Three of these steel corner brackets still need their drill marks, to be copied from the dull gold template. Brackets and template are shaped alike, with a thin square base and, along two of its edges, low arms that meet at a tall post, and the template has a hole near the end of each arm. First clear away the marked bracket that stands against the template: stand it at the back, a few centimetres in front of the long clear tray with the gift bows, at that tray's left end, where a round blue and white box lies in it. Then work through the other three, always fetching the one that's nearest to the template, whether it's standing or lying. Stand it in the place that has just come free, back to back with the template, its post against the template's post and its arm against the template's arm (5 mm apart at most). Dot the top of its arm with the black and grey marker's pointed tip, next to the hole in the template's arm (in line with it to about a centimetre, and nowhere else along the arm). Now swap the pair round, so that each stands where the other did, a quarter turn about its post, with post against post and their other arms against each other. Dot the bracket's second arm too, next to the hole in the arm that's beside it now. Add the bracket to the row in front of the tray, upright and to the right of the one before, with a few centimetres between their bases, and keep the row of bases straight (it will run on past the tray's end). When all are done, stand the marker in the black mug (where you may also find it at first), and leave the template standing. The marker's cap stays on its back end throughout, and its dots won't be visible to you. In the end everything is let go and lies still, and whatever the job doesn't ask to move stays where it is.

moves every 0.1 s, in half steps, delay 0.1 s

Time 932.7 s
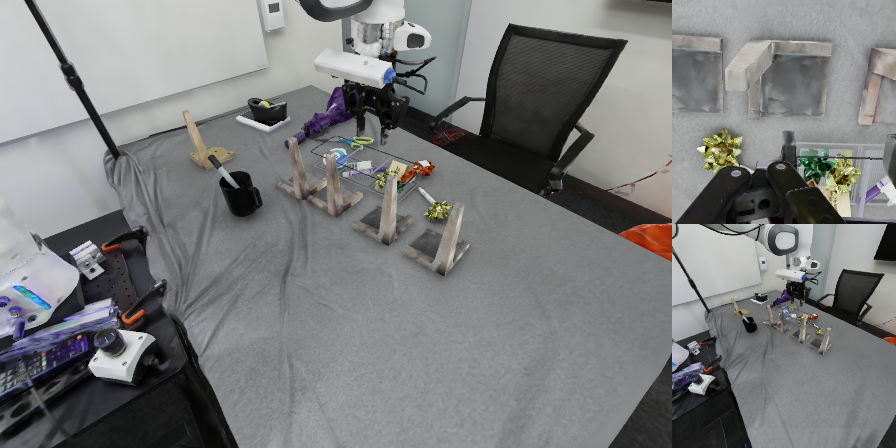C543 R508593417496600501423496564056e400500378

R366578568501506497500
R402594538501506497500
R432600514501506497500
R460582495501506497500
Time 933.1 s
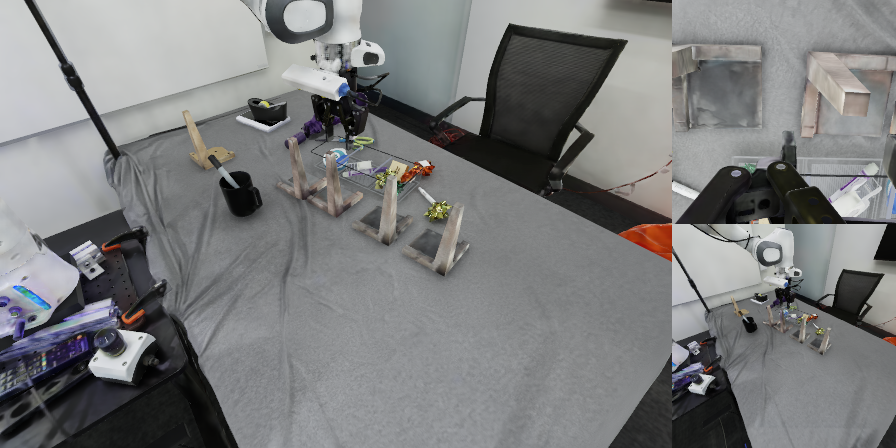C543 R493606428496600501424496565056e394496382

R480562489502506496500
R492534491502506496500
R497514495502506496500
R499502498502504496500
